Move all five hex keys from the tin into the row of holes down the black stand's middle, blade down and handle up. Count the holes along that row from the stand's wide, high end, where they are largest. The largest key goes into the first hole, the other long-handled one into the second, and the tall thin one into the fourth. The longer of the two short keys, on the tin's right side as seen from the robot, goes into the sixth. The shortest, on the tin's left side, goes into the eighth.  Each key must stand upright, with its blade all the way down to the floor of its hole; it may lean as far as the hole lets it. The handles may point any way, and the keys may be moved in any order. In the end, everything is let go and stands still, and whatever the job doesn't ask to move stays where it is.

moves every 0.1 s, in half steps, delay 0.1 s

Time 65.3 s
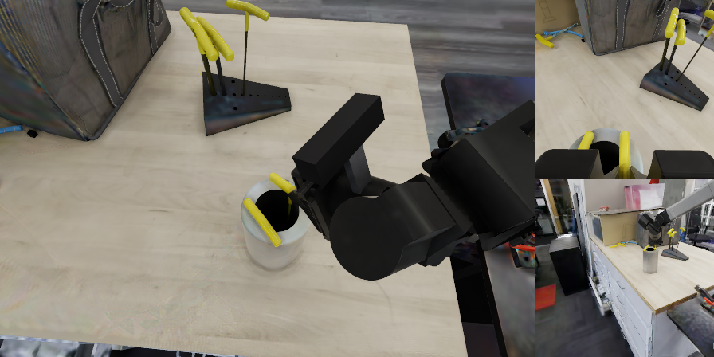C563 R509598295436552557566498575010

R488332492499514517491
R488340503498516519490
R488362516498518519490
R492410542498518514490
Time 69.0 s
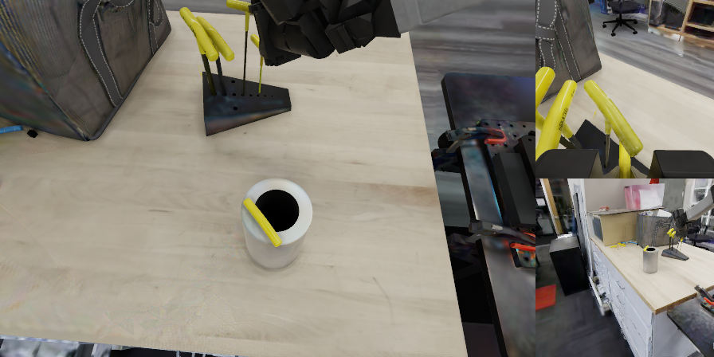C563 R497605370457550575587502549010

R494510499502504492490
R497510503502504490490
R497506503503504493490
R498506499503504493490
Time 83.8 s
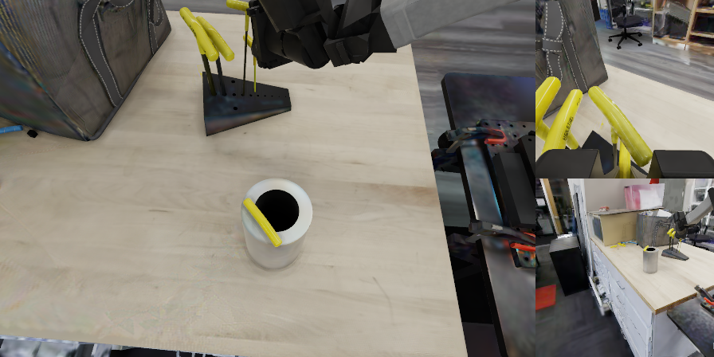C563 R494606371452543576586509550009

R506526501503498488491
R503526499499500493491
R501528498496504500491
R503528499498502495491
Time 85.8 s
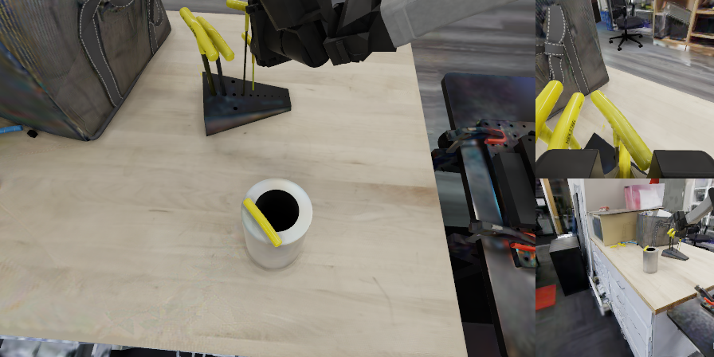C563 R493605371451542576586510550009

R504552491499500488491
R504552491499500488491
R504556491500500487491
R503560493501502487491
R503564493502502486491
R505568494502502486491
R506564492503502484491
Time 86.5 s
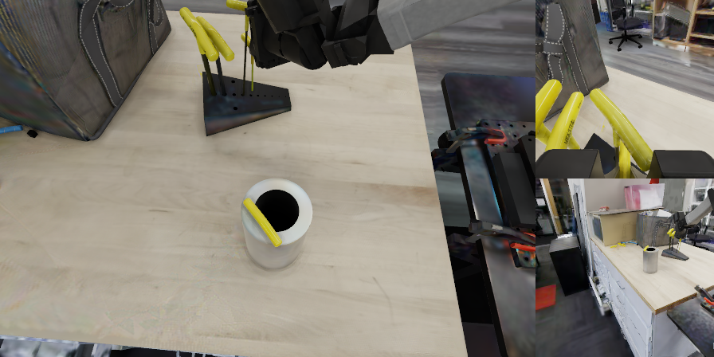C563 R493606372451541577586510549009

R507560490502502486491
R507556490502500486491
R506554487502500486491
R508554488500500485491
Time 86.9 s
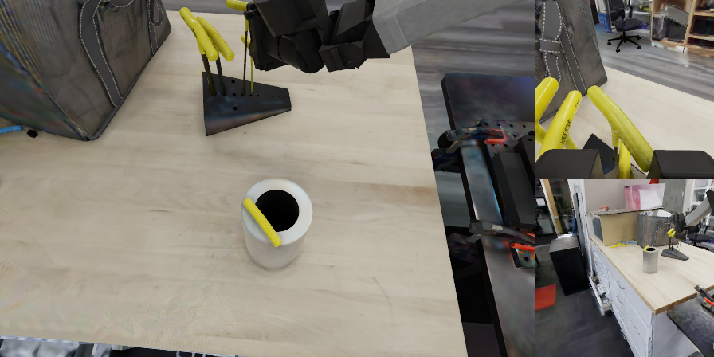C563 R492607372452541578587509549009

R509556486500500485491
R509556486500500485491
R508548488500500487491
R507546490497498488491
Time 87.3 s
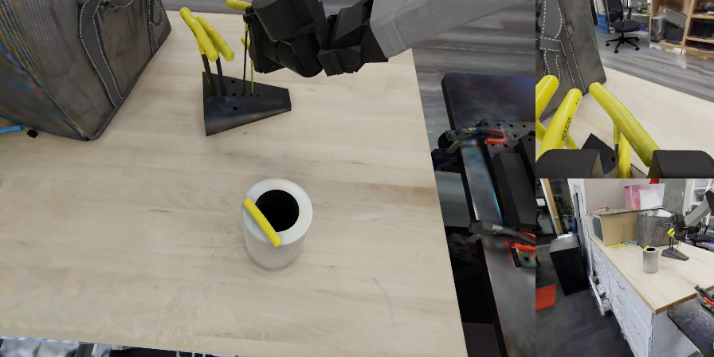C563 R492608372453540579587508548009

R508546493497496488491
R500500500500500500491
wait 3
R501486498
R503470497501500503491
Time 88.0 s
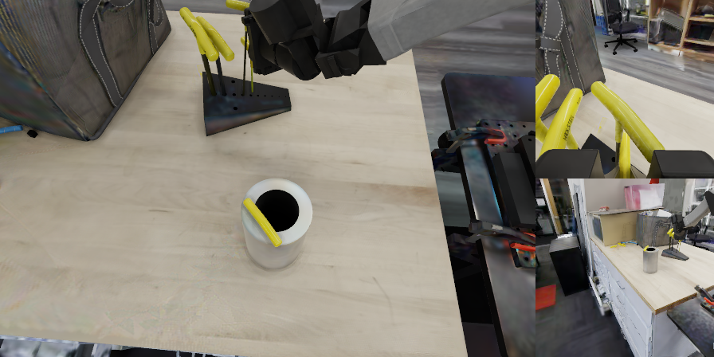C563 R492608372454539580588506548009

R503470499
R503472499
R507476494500498500491
R510478492499498497491
R515482487498498495491
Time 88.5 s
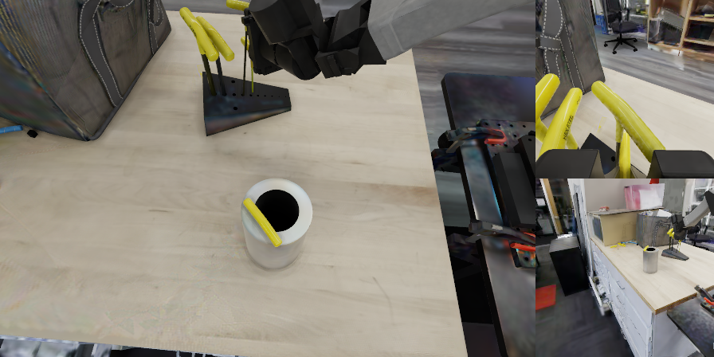C563 R492608371454540580588506548009

R515482487498498495491
R509486489
R507492494499498497491
R507492494
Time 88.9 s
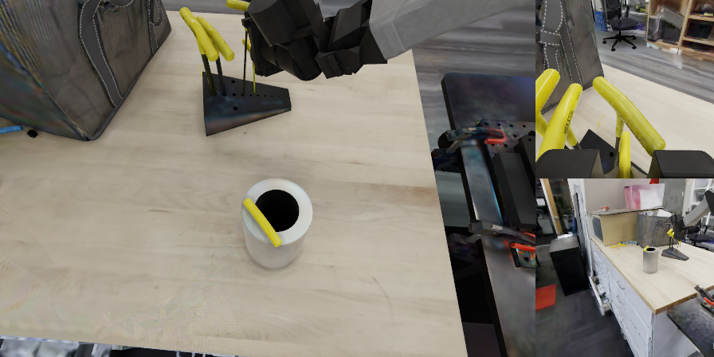C563 R493608371455541579588504548009

R507492494
R507490494
R507492494
R507492494
R504492495
R503490497
R503492497
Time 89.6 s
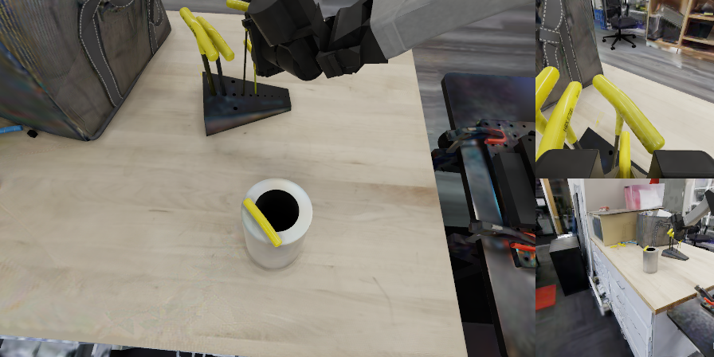C563 R494608370456542579588503548009

R501492498
R501492498
R501492498
R500492500
R500492500
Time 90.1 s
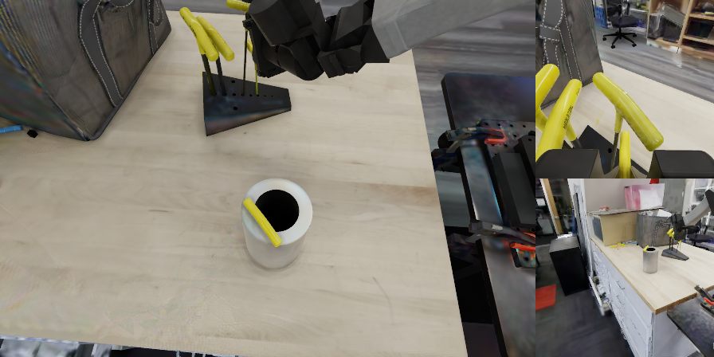C563 R494608370455543579587502548009

R500492500
R499492502
R497492501
R497492501
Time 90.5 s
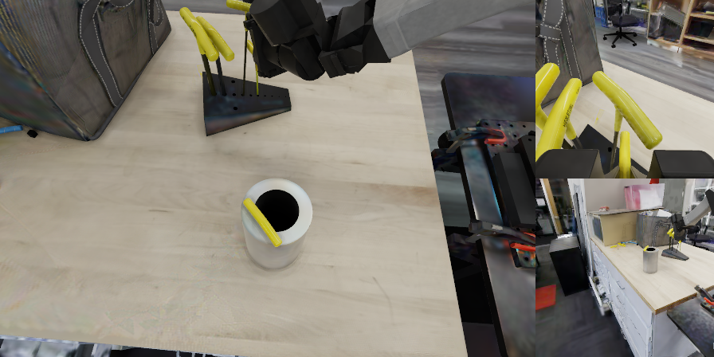C563 R494608370455543578587502549009

R497492501
R497492501
R497492501
R497492501
R497492501
R497492501
R499492502
R497494501
R499494502
R499496502
hold
R500494500
R502492496
R502492496
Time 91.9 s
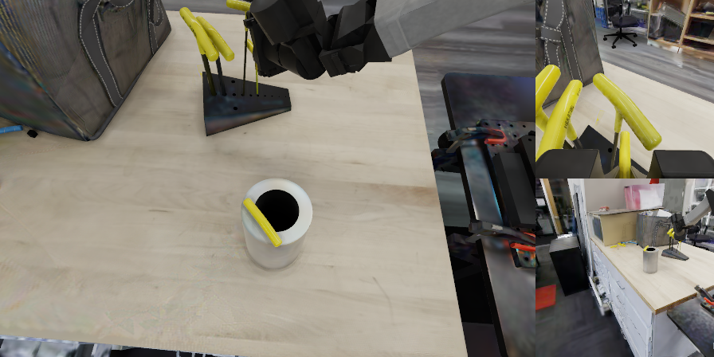C563 R494608369455543578587502549009

R502496496
hold
R504504502
R504504502
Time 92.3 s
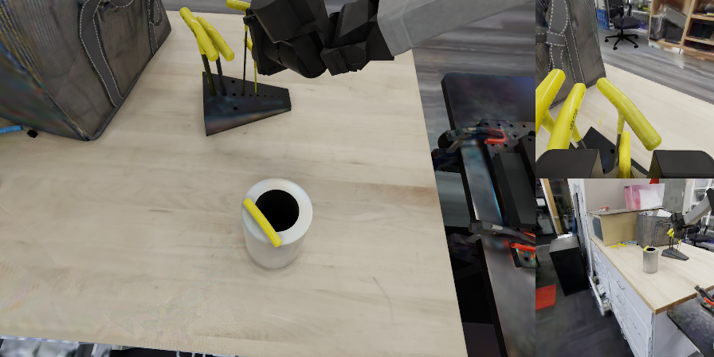C563 R494606369454542578587503549009

R504504502
R504504502
R502504501
R502504501
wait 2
R503508499499500497491
R503512499497500497491
R503516499
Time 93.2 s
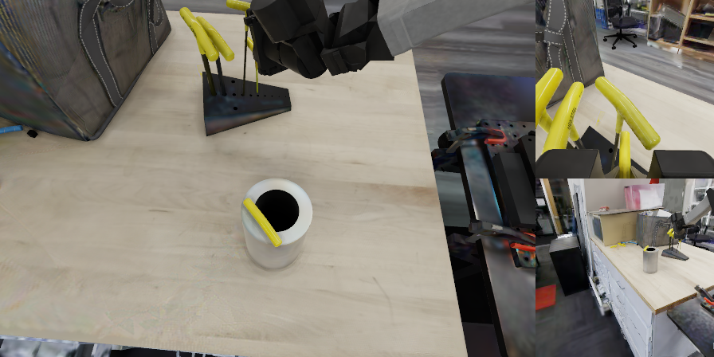C563 R495607369455543579587502549009

R498516499
R496514498497502503491
R496514498493504506491
R497514501498500499491
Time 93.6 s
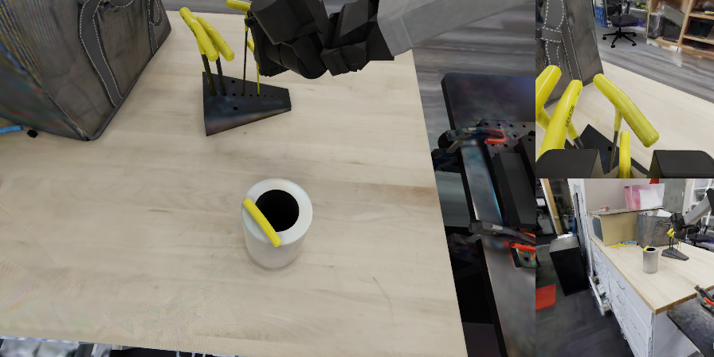C563 R495607369456543579588503548009

R501514503504496491491
R497514501502498496491
R494514499497502503491
R496514500499498497491
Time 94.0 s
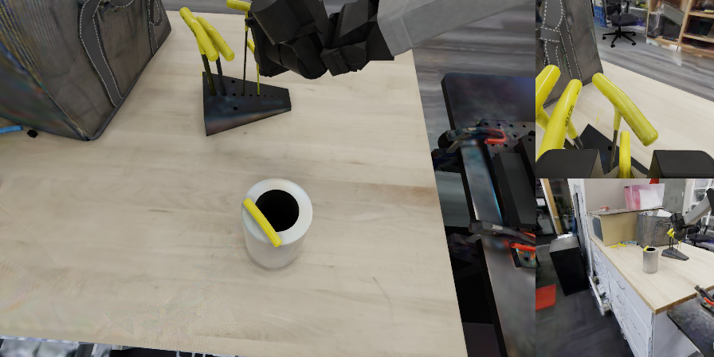C563 R495607369456543578588503548009

R498514504504494491491
R495514502502498496491
R493516501496502505491
R493516501500500500491
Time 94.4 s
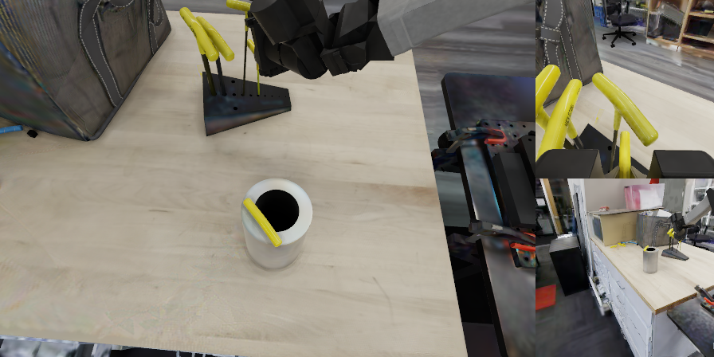C563 R495607369456543578588503548009

R497516503503496493491
R495516502501498498491
R491516500497502505491
R493518501500498500491
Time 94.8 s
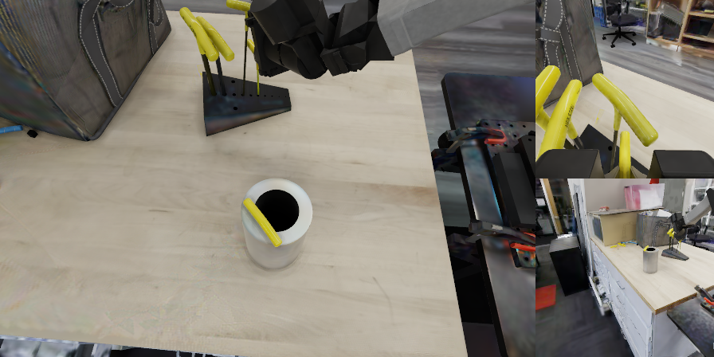C563 R495607369456543579588503548009

R498520504504496491491
R497522503500498496491
R493522501497502503491
R495522502499498497491
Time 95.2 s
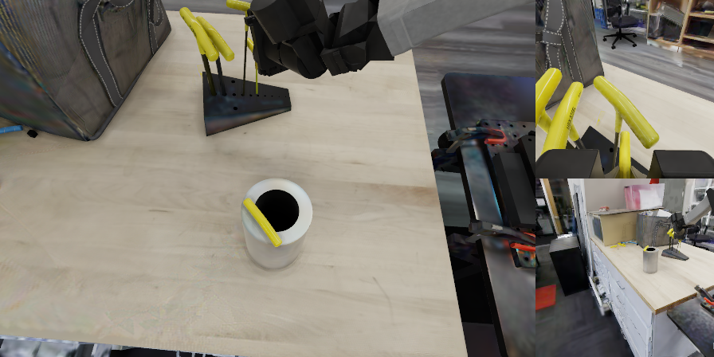C563 R494607369455543579588504548009

R498522504503496488491
R497524501500498496491
R494522499497502503491
R497524501500498496491
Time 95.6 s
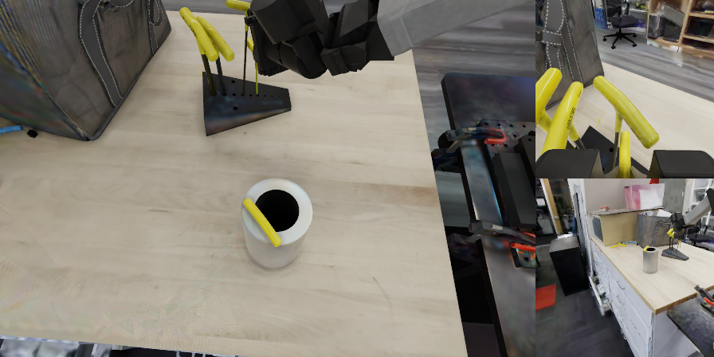C563 R494607369455543579588504548009

R501524503503496488491
R499524502501498494491
R496524498496502500491
R500524500498500495491
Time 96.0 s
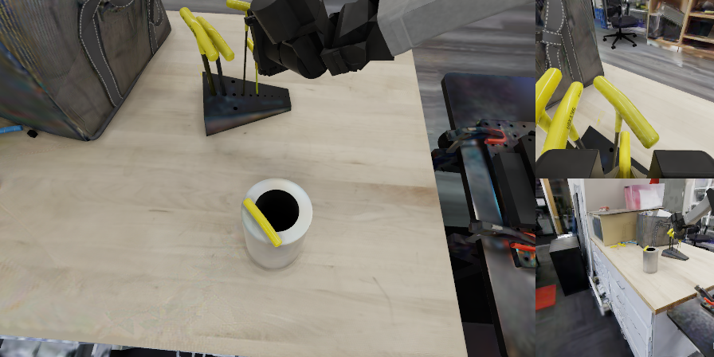C563 R495607369455543579588504548009

R504524502503496488491
R501526503502496490491
R499528502499498493491
R497532505498500495491
